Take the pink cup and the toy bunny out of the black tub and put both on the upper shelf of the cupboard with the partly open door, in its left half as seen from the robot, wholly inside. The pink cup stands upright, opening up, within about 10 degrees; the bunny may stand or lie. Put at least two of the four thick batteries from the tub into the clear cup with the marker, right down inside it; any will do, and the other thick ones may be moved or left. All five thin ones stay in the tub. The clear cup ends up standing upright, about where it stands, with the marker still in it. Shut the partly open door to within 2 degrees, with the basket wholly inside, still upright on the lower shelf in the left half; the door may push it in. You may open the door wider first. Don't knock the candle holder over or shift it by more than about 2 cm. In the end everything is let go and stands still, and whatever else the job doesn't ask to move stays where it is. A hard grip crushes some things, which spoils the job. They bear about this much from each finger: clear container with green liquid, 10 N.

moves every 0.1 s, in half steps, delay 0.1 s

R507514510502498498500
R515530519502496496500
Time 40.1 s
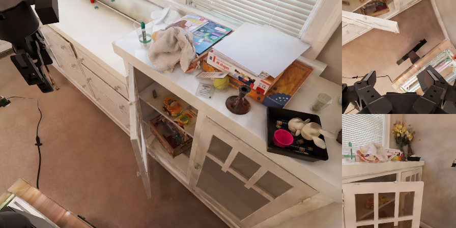C553 R430579335499600502534502406085

R530562540504492492488
R542590558505488490488
R557622577507484486477
R566644592509480481477
R574660602511478479477
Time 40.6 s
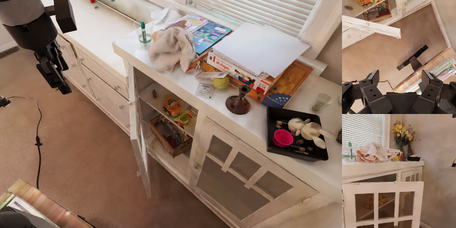C553 R437590343505600505538503408073

R577670608511476477478
R579674611513476477477
R577678612513476477479
R577678612513476477477
R577678612511476477478
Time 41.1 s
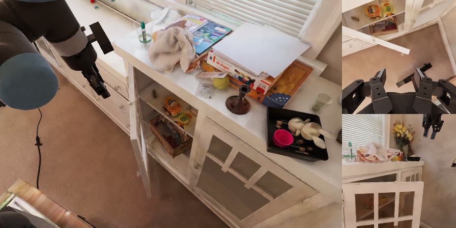C553 R450615359516598513549504413041

R577678612511476477477
R577680612511476477478
R577680612511476477477
R577680612511476477479
R566680600511478479481
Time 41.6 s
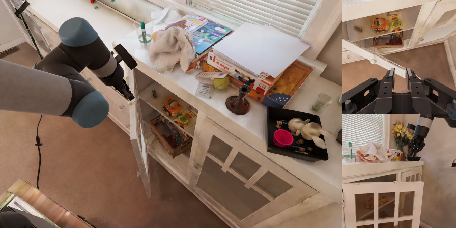C553 R463642377526594521559502419018

R553682589509480481482
R530680566507484486491
R511680545505488490492
R494664526502492494500
R483648513
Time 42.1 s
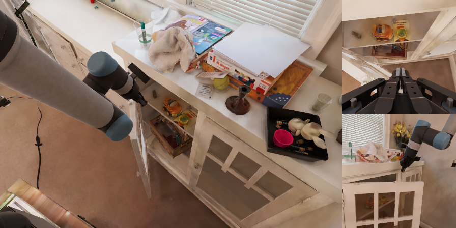C553 R470665387531591528565500424001

R480618505
R480590501
R484560501
R488536501
R490520501
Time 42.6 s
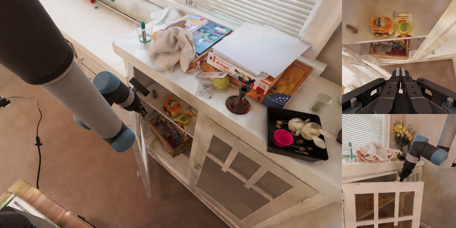C553 R469682388532591528566500425001

R492512500
R492508500
R492506500
R492504500
R494502500
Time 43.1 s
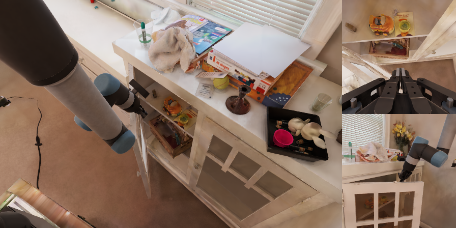C553 R468683388532591528567500425001

R496502500
hold
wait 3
R486500495
R472498494
R455498491
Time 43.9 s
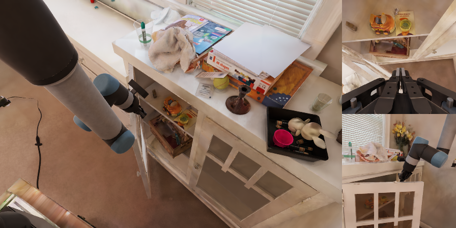C553 R467684388531591528567500426001

R443498489
R421496489
R401496488
R383496489
R371496488
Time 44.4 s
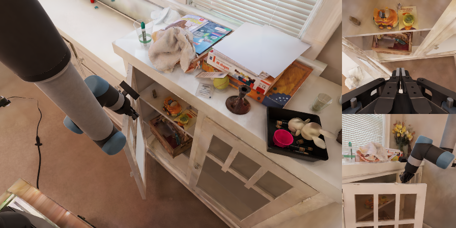C553 R457684386531591528567500425001

R365496492
R361494494
R362494500
R360494506
R361494514
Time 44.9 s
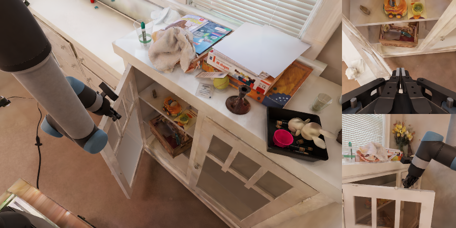C553 R435684385531591527567499426001

R361494520
R363494528
R364494534
R370494538
R374494542
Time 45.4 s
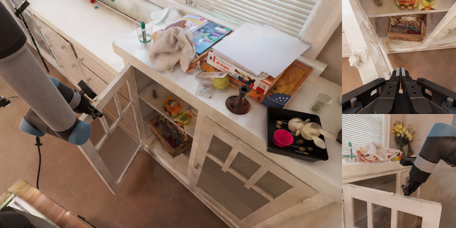C553 R416684388531591527567499426001

R398494536
R418494533
R447494523
R469494516
R485494511
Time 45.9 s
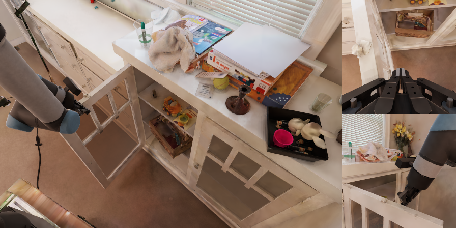C553 R402684392531591527567499426001

R492494508
R496494506
R500494506
R500496504
R502496502
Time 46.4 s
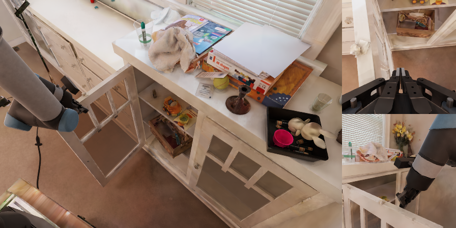C553 R400684393532591528567499426001

hold
hold
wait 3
R515492487
R529482476
R557460454
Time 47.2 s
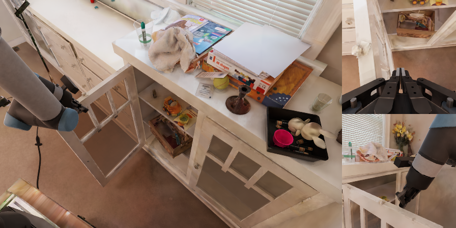C553 R400683393532591528567500426001

R584440437
R615420417
R638408401502500500499
R660402396504496500499
R674402393504492500499
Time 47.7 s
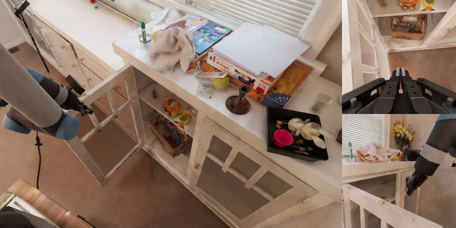C553 R415673382531591528568500426001

R686408399506484502514
R695414404506480502500
R701418410508476502505
R705422413508474502505
R707424415508472502500
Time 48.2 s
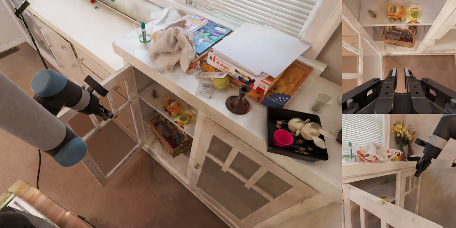C553 R443659368527590534575502434015

R709426417508472502493
R709426417508470502500
R711424417510470501505
R711424417510470501507
R711424415510472501505
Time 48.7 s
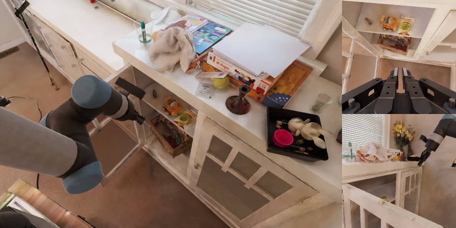C553 R471650358521589540584505445008

R711424415510472501507
R711422415508472502505
R711422413508472502505
R711422413508470502505
R711424413508470504505
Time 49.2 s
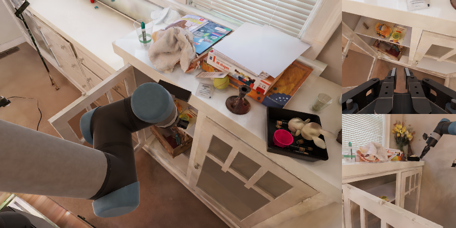C553 R505637346512587548592509461015

R711426413508470504505
R711432417508474504505
R713438419508476504505
R718450425508480502500
R722460430506482502500
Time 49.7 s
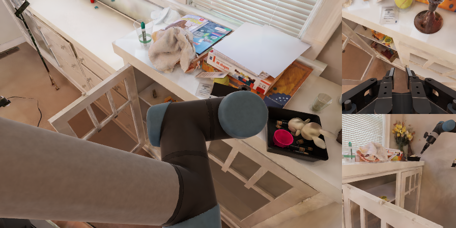C553 R536626335503585552596511476022

R727474440504486502500
R729486446504490502500
R724498454
R718508461
R692512466
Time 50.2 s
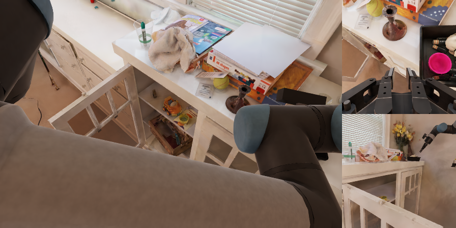C553 R566622328499584554598512483022

R668514470
R629514474
R599514478
R563512482
R539510484
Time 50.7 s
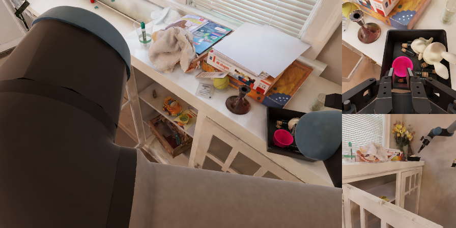C553 R590623326499584554598512483022

R523510487
R513510487
R509508487
R507508488
R505508488
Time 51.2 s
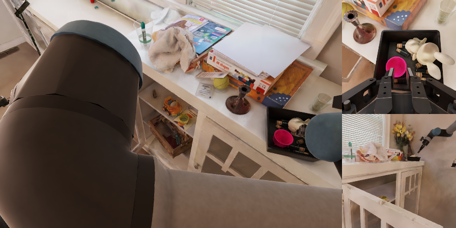C553 R593624325499584554598512483022

R504506492
R502504494
hold
hold
hold
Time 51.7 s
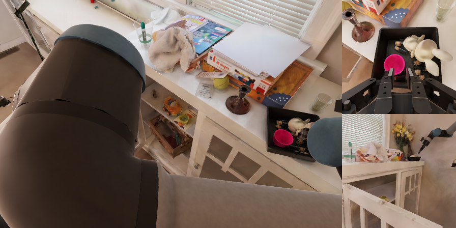C553 R593625324499584554598513482022

R498498502
R498498504
R498498502
hold
hold
hold
R498498502
R500496502
R500496502
R500496502
R500496502
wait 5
R503516512
R505530522
R508554540500502500500
R509578554
R509586556
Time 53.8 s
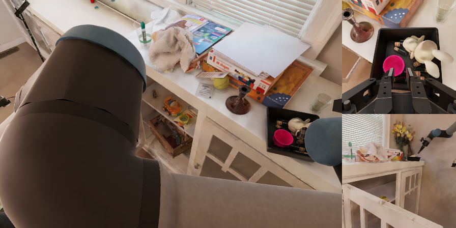C553 R594627326500584554598512482022

R507590552
R502586540
R502582530
R499572520
R497566514
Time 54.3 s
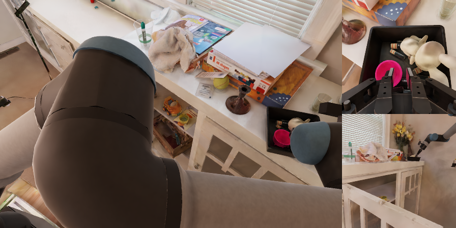C553 R596638332501584554598511481022

R495552510
R494538508
R494528506500500502478
R494522506500500502478
R494520506500500502478
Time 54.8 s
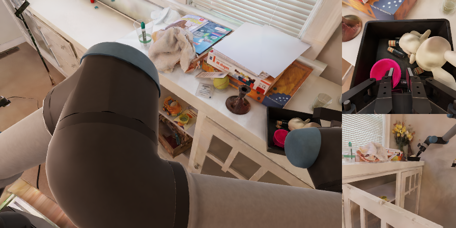C553 R596642332501584554598511481022

R494518506
R494496506500500502491
R494476504500500502494
R494446502500500504494
R492418500500500502494
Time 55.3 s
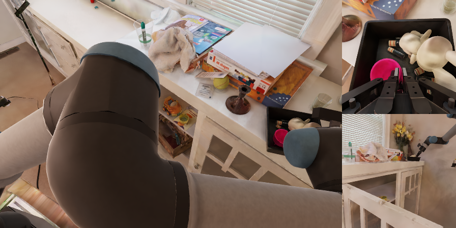C553 R596642333500584554598512481006

R490396497
R488382493
R487394491
R487410491
R493436490
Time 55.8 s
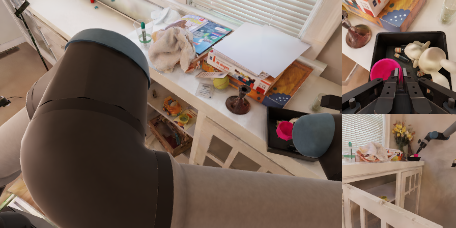C553 R593629333499584554597513482006

R497456490
R499470490
R502478492
R504482492
R504486492
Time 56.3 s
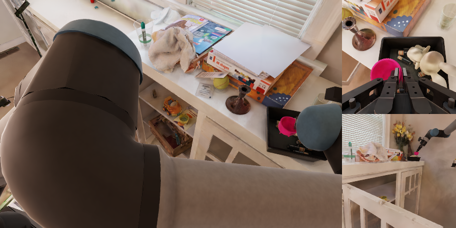C553 R592625333499584554597513482006

R504490492
R504494492
R504498494
R502502496
R502504498
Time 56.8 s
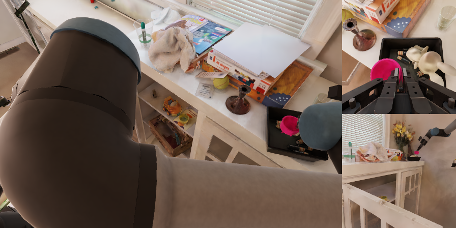C553 R593623332500584555598512481006

R500504500
R500504500
R500504502
R500504502
R500504502
R500504502
R500504502
R498504502
R498504502
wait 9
R482502499
R462506498
R422512495
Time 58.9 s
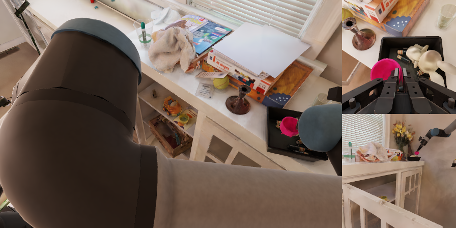C553 R592624331500584555597512481006

R387514491
R347522491
R317530493
R302548508500504498494
R297562522
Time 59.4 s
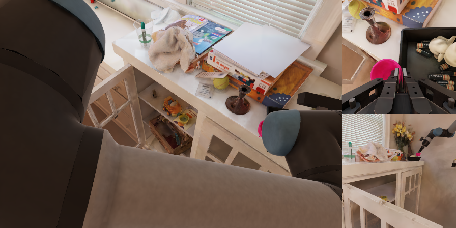C553 R574628331499584554597513481006

R307582552500508498494
R316598577500510498494
R330610599500512498494
R338618612500512498494
R345624620500512498494
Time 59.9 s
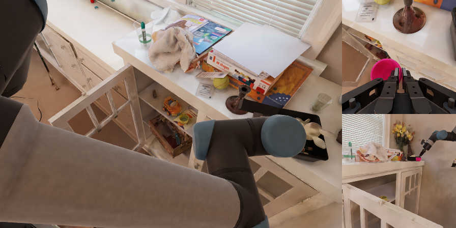C553 R544644340502584554596513476006

R347626623500512498494
R349630625500514500494
R349632625500514500494
R349634627500514500494
R349634627500514500494
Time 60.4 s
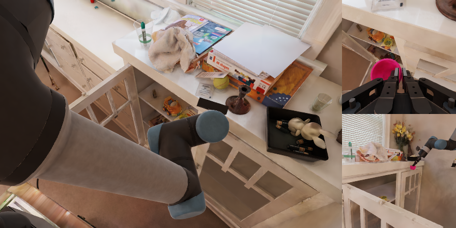C553 R524662357506584554595513470006

R349634627500512500494
R349634625500512500494
R349634625500512500494
R349636625500512500494
R349636625500514500494
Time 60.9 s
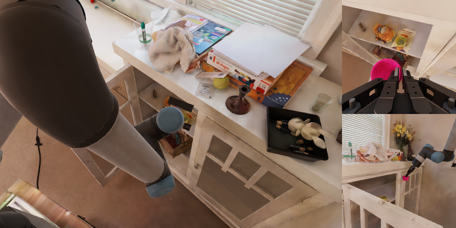C553 R502682376510584553592513463006

R349636625500514498494
R349636627500514498494
R352636629500514498494
R360632639500512498494
R369628648500510500494
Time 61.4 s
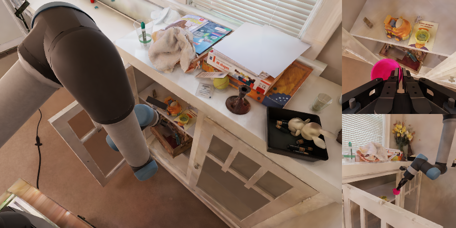C553 R478705396514584552589512456006

R388614661500508500494
R402604672500508500494
R425588685
R442578692
R458566695
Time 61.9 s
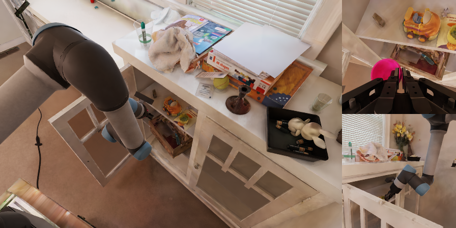C553 R464720418516584551587512452006

R468558694
R477548676
R480540658
R485530623
R488522593
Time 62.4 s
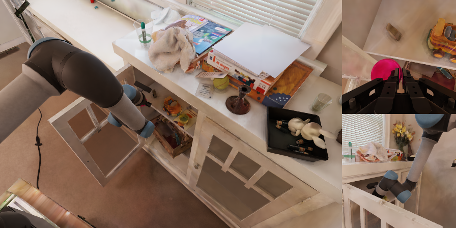C553 R460729445517584551586512451005

R490512561
R492506539
R493502522
R495500512
R494500508
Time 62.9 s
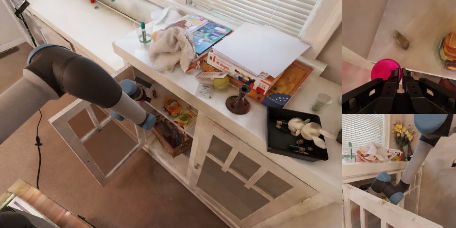C553 R460731453517584551586512451005

R494500506
R494500504
R496500502
hold
hold
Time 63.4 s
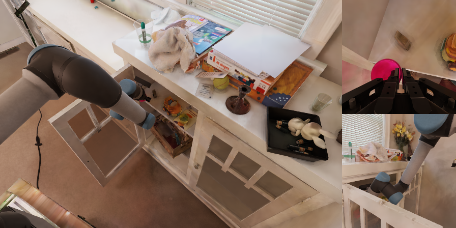C553 R459731454517584551587512451005

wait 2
R509504515
R516510531
R525518557
R535526578
R537528586
R539530588
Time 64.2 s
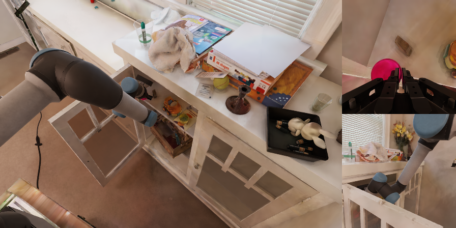C553 R462734462517584551587512451005

R530532570
R523534551
R514534531
R507532518
R503524510
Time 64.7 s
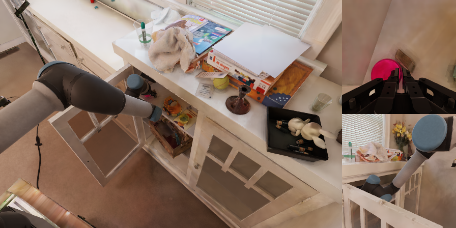C553 R466739470517584551587512451005

R500516504
R500510502500500500514
R500506500500500500512
R500504500500500500512
R500504500500500500512
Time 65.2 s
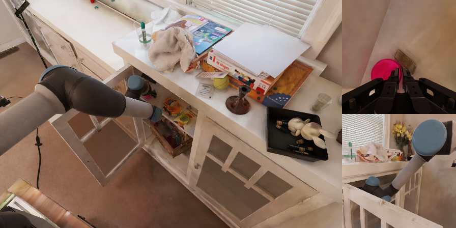C553 R466741471517584551587512451010

hold
hold
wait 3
R500480494
R497462488
R492442464
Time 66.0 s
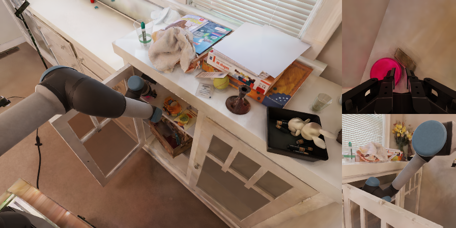C553 R466741470517585551587512451018

R488424443
R474424405
R464430374
R460436342
R457440320
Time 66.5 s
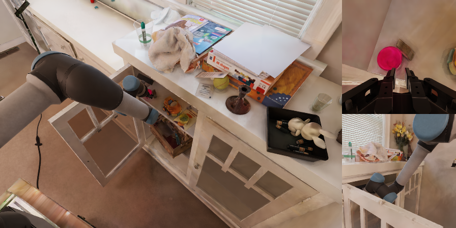C553 R460733458516585550587512452018

R472436303
R490430294
R521418292
R550410293
R574402297502500498500
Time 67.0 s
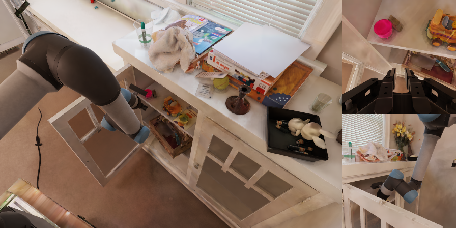C553 R456725431516585551587512452018

R592396302502498496500
R609388311502494494500
R619382320499488490500
R632374336499480486508
R643370347497474482508
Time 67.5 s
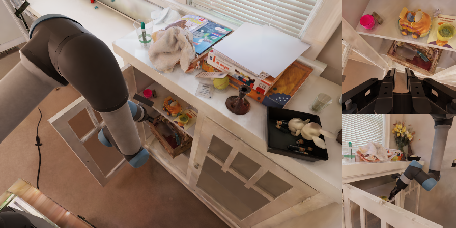C553 R470709400516585551589510456018

R654364362495466476513
R663360374494460472513
R667358382492456470512
R669356388492454468511
R672354389492452468512
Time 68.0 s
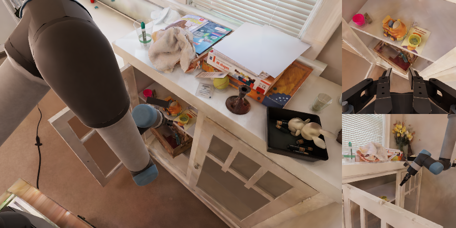C553 R492689382516584551597497475030

R672354391492452468511
R672352391492452468511
R674352391492452468511
R674352391492450466512
R674352391492450466511
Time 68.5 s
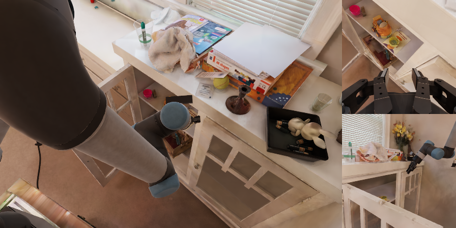C553 R517669368516584552598481501046

R672350391492450466512
R672350391492450466511
R672350389492452466511
R672350389490452467511
R672350389490452467512
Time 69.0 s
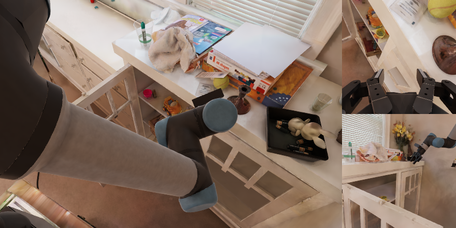C553 R539650355515584552591467526058

R672350389490452467511
R678358393492454468512
R684368397492458472511
R693392408495466476506
R697416418495474482505
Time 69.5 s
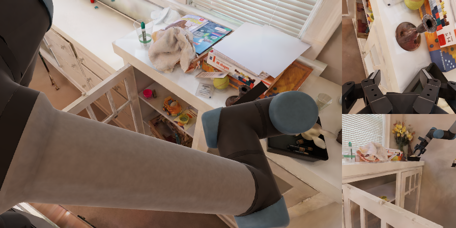C553 R565630341516584552575456549072

R698442430497484488500
R697464442500490492500
R677480451500496496500
R658490458
R624494464
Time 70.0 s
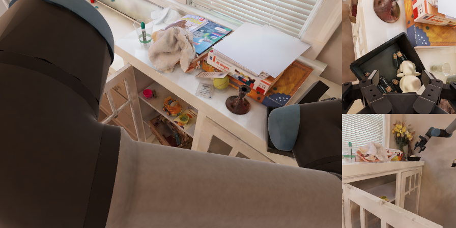C553 R593622334516584552567452557075

R594498470
R563498474
R539500478
R523500479
R515500481
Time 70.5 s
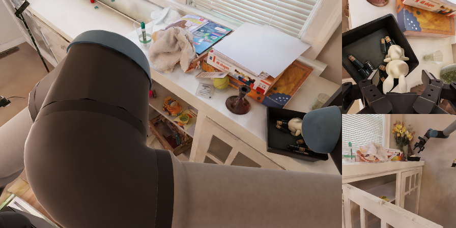C553 R606621332516584552567452557075

R509500481
R507498482
R507498482
R505498486
R504500492
